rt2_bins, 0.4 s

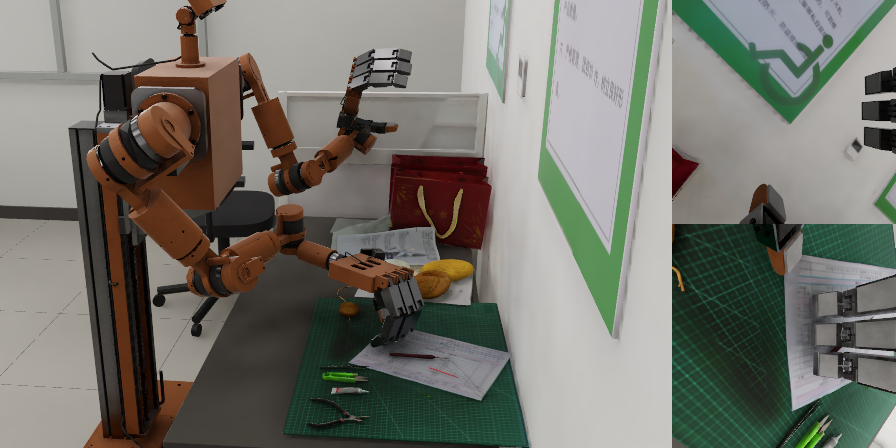R 467 -134 22, -7 11 -99, -10 99 12, 47, tips -135 -51 132, -146 -105 130, -125 -134 129, -101 -159 116. L 460 401 409, 93 2 -38, 38 -2 92, 121, tips -131 38 143, -217 178 106, -191 209 105, -162 233 93. Camera 517 -1776 866, -10 93 -34, 99 10 0

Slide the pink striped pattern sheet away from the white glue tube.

0 122 138 128 128 128 145 151 128 128 128 128 128 128 128 128 128 128 128 128 128 128 128 128 128 128 0 128 128 128 128 128 128 128 128 128 128 128 128
